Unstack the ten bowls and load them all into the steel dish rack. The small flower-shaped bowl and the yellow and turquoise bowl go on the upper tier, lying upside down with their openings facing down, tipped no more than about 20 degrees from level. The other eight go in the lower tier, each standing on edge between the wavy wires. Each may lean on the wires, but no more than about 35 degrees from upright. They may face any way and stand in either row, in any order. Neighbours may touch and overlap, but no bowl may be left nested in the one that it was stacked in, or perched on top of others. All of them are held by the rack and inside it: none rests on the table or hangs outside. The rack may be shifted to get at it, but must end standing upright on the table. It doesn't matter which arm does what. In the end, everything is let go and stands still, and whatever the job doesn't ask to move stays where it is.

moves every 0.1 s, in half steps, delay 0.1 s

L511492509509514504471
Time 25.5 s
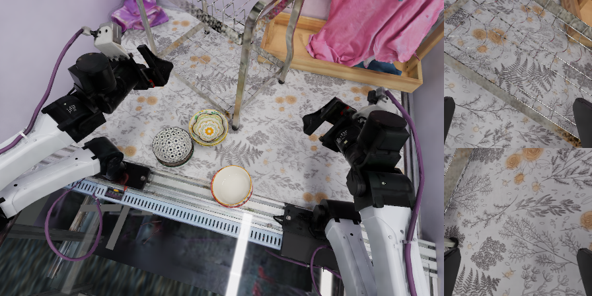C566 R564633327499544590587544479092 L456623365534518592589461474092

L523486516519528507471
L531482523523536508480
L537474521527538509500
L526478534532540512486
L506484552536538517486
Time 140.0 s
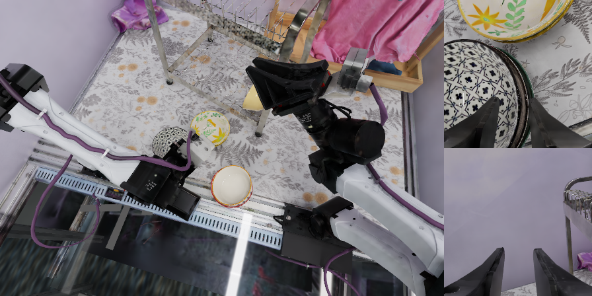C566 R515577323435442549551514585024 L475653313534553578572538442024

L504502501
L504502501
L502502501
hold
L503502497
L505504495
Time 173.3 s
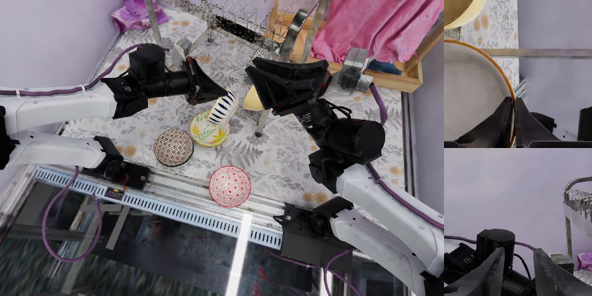C566 R515577323435442549551514585025 L502626346591527531531405492003

L505420519497532457497
L505426519500530461497
L502432539498524463497
L509422541502526462497
L512418530508528462497
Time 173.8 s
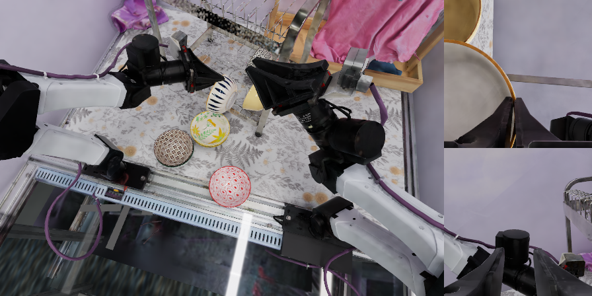C566 R515577323435442549551514585025 L500625356594519529519402503003

L512424542509524464497
L512434544509524466497
L513438534511524470497
L520458536507522473497
L527472532505524474497
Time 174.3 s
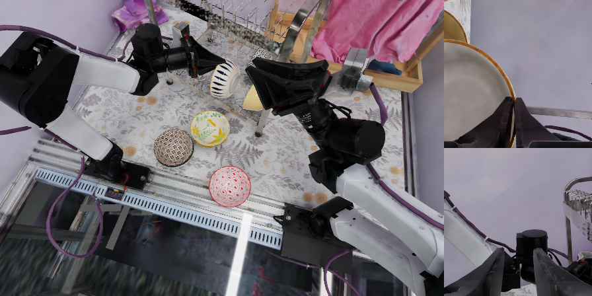C566 R515577323435442549551514585025 L502624370595511530508401510003

L532474525506526476497
L535486522506524478497
L531482508509524479497
L534476501511524478497
L531478493511524480497
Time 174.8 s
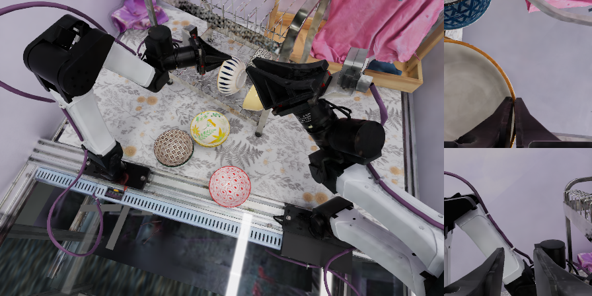C566 R515577323435442549551514585025 L506631378596508528503402517003

L527476486512524482497
L526474481512524484497
L525474479513524486497
L525472477513522486497
L523476479513522486497
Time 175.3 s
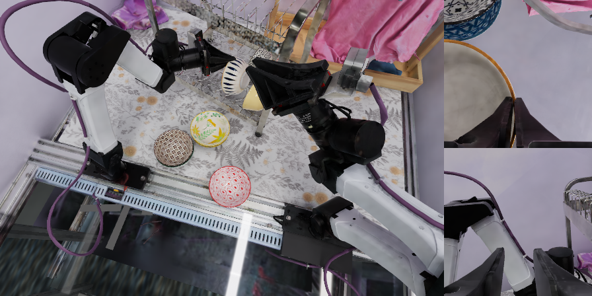C566 R515577323435442549551514585025 L509634380596506527501402520003

L523478477511522487497
L523478479511522487497
L519474480511522489497
L515466479513520488497
L513462480515520488497
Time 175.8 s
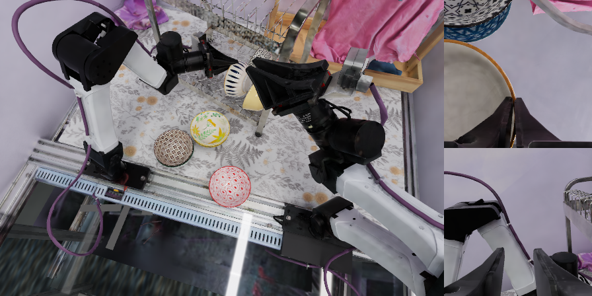C566 R515577323435442549551514585025 L511637380597507525501402522003

L511464480515520488497
L511464478515520488497
L511464478515520488497
L509468479513518488497
L506476478510516491497
